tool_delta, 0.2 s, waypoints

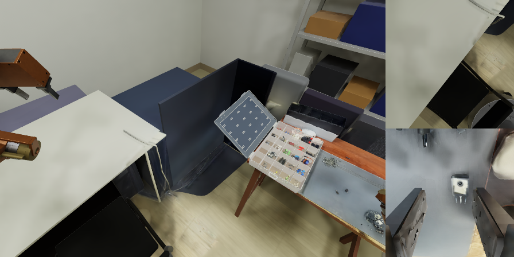R 822 681 229, -13 98 -17, 79 0 -62, 27. L -454 320 449, 3 94 34, 100 -2 -2, 84. Base. Camera 728, 0 72 70, 100 0 0

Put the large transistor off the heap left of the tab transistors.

R496509503500500504501 L500500500 B500500499
